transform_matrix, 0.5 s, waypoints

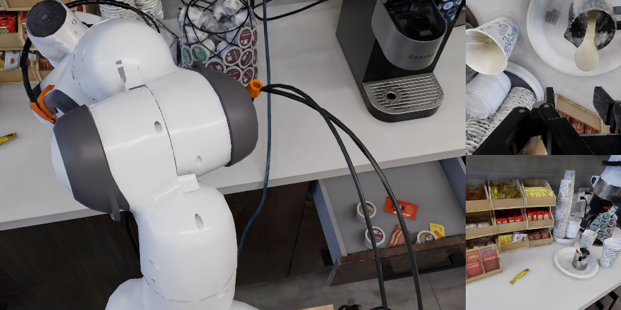R 600 157 211, 37 -6 -93, -35 91 -20, 46. Camera -212 -27 1107, 55 -8 -83, -14 -99 0
matrix: -0.859 -0.350 0.373 0.600 -0.400 0.915 -0.062 0.157 -0.319 -0.202 -0.926 0.211; gripper: 0.046

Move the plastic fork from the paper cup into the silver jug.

matrix: -0.530 -0.806 0.266 0.620 -0.848 0.507 -0.155 0.057 -0.010 -0.307 -0.952 0.214; gripper: 0.038
